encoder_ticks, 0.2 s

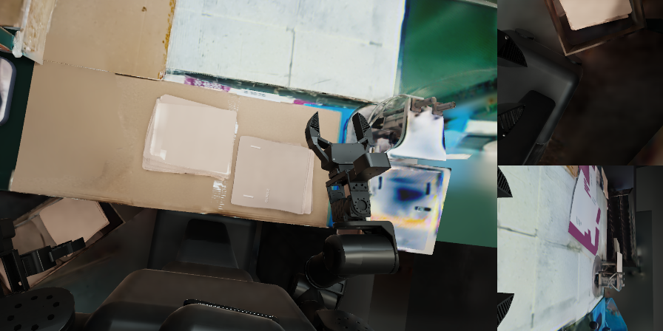R joints 2 -8 -9 -156 -19 78 4, 472 -216 196, 93 18 -31, 19 -98 -2, 94. L joints -29 122 -116 -133 105 0 -8, 0 378 -69, 16 -36 -92, 44 -81 40, 41. Camera 292 49 808, 3 -15 -99, 18 -97 15
2066,1956,1951,276,1836,2933,2091,94,1714,3432,733,536,3241,2050,1959,41

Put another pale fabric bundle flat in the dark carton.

2066,1956,1951,276,1836,2933,2091,94,1733,3503,857,491,3226,2159,1858,41
